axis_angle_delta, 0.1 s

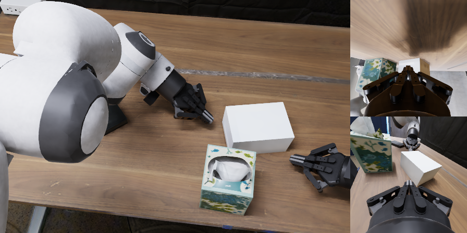R 463 -291 49, 41 77 -50, 91 -37 17, 1. L 567 -54 54, -36 -78 -52, 91 -40 -3, 1. Camera 88 -16 796, 54 5 -84, 10 -100 0

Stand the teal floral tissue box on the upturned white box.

right position: -3.5 0.3 2.3; rotation: -0.31 -0.87 0.39 9.7; gripper: 0.0
left position: -4.4 3.5 1.9; rotation: 0.06 -0.31 0.95 6.3; gripper: 0.0
